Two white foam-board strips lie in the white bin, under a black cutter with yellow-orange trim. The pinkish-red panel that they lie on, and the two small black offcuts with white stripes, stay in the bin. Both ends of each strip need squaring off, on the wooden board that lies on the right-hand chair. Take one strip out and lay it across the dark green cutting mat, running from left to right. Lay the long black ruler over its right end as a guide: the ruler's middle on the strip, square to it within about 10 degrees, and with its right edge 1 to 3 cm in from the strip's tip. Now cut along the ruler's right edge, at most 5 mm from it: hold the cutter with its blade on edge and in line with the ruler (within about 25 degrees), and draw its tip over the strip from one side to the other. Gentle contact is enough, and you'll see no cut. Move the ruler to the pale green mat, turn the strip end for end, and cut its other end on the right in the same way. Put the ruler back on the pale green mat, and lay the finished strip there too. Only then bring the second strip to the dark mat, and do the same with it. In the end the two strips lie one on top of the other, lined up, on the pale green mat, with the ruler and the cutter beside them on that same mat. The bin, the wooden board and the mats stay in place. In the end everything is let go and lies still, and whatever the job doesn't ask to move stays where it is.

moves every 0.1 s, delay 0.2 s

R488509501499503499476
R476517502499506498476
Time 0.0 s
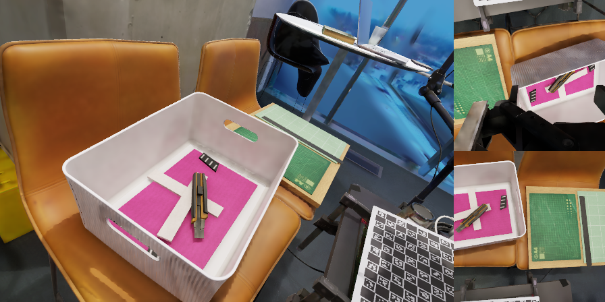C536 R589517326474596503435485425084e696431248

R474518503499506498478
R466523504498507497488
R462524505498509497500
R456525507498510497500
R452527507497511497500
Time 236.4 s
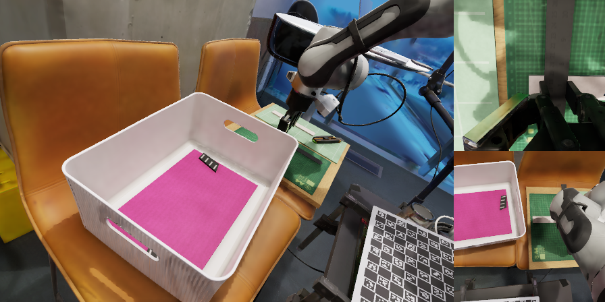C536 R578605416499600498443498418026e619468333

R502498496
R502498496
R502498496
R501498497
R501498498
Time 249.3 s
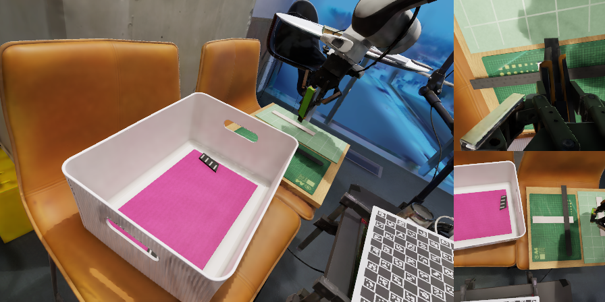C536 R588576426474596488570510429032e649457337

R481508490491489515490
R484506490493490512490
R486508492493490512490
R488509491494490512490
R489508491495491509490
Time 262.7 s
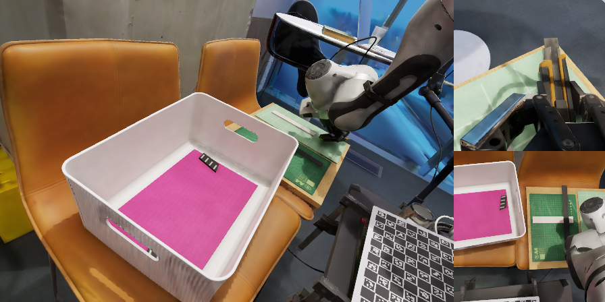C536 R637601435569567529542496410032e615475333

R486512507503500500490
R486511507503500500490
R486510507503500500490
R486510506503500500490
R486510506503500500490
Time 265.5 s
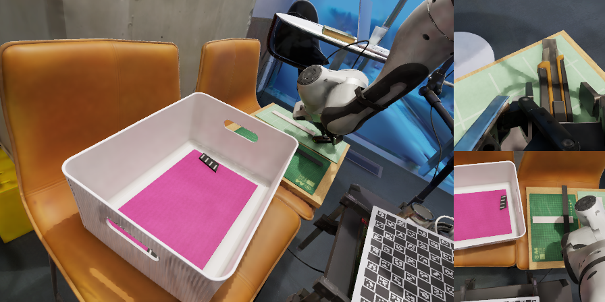C536 R634604437569566531542498409056e615479334

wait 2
R500496501
R499493500500501501500
R497483498501505504500
R494475496501509507500
R487471491501514512500
R481469487501518516500
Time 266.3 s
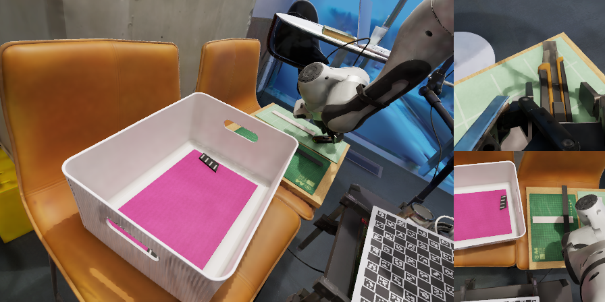C536 R633602437568566530541499409056e615477334

R475473482501520518500
R472476479500521519500
R467482476501522520500
R463487475501523520500
R461492474502523519485
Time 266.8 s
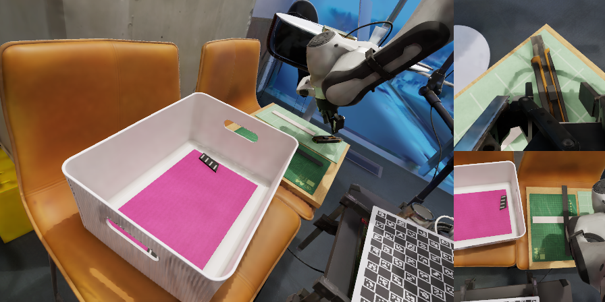C536 R625591433560578519522506403056e619467332

R459496473502523518485
R472500480502518513487
R472503480501518513500
R469505480501520515500
R476505485501516512500
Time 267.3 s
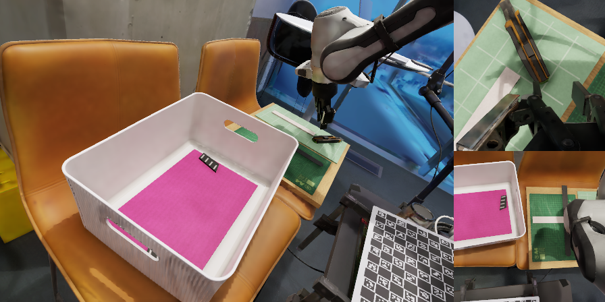C536 R610587424546589508498509400041e621460329

R473506485502517513500
R469509484503519515500
R465514483503522518500
R465517483503523519500
R477514490503518514500
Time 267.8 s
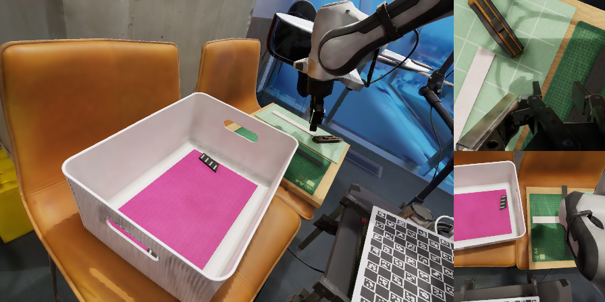C536 R599588417532595500479508403041e622458328

R481515493503518514500
R483515495503518514500
R487513496502515512500
R490514497502515511500
R492514499502514510500
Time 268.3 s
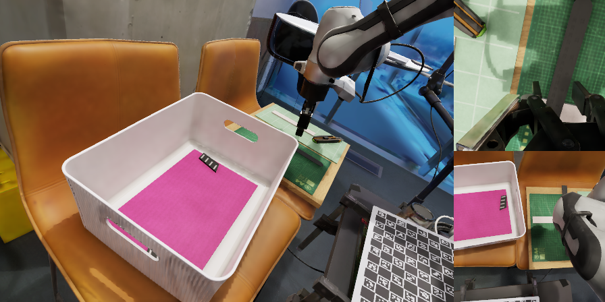C536 R589593411516599497460504409041e624457328

R493513500502513509500
R495513502502512508500
R497513503502511507500
R497513504502510507500
R499514504502509506500
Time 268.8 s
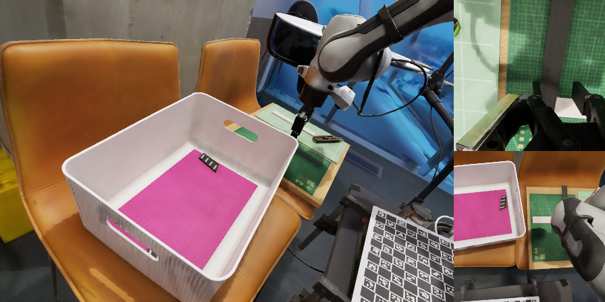C536 R586597409506600497450500414041e625457329

R499514505501508505500
R500513506501507503500
R500513507501506502500
R500512508502505502500
R500511508502505502500
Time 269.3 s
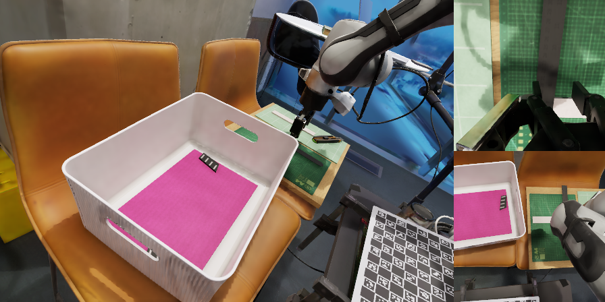C536 R585598408502600496446498416041e627457330

R500511508502505502500
R500510508501505502500
R500510509501505502500
R501509508501504502500
R500507507501503501500
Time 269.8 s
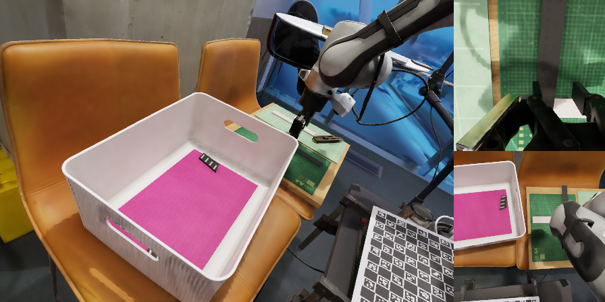C536 R585599408501600497445498417041e626458330

R499504506
R497501504
R497499503
R498498502
hold
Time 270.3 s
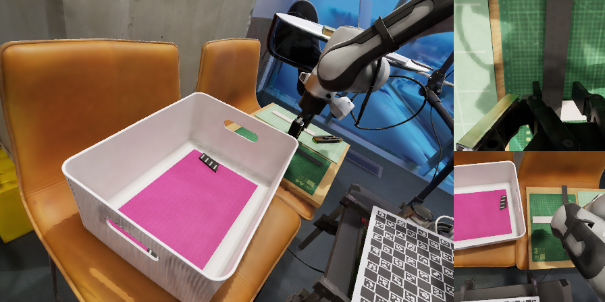C536 R585602410499600498442498419041e626459332

hold
R501500498
R501500497
R501500498
R501500498
R501499498
R501499498
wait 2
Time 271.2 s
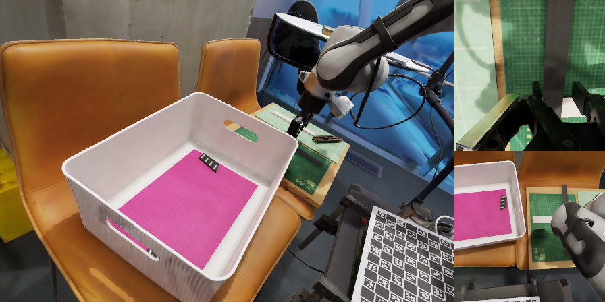C536 R585602410499600498442498419041e626460332

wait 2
R500503499
R501508499500501500500
R501512499
R501515500
R500516501
R499515503
R498512505
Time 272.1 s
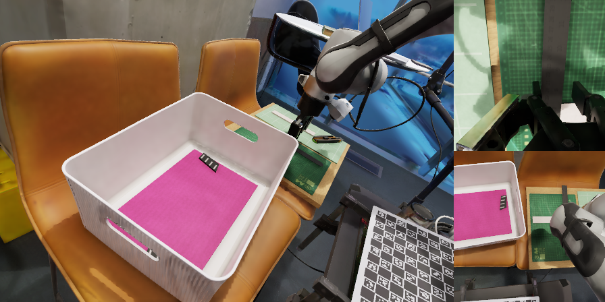C536 R585604409500600497442497419041e626461332

R498508506
R498506506
R498504506
R498504506502501501460
R498504506502501501460
